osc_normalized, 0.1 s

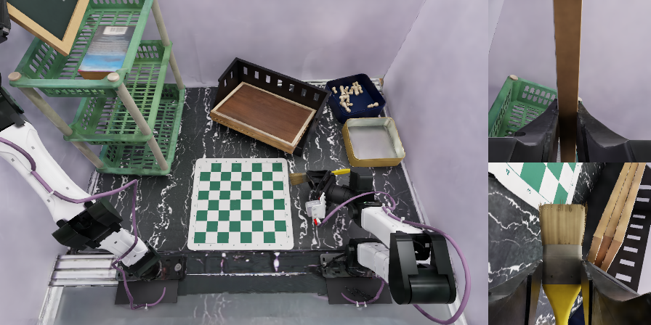R 259 -191 74, 46 79 -41, 38 24 89, 37. L 351 470 643, 91 4 41, -16 -89 44, 14. Camera -183 15 948, 50 1 -86, -1 -100 -2

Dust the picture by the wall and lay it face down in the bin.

[0.000, 0.000, 0.000, 0.000, 0.000, 0.000, 1.00, -0.001, -0.023, -0.012, -0.040, 0.004, -0.008, 1.00]
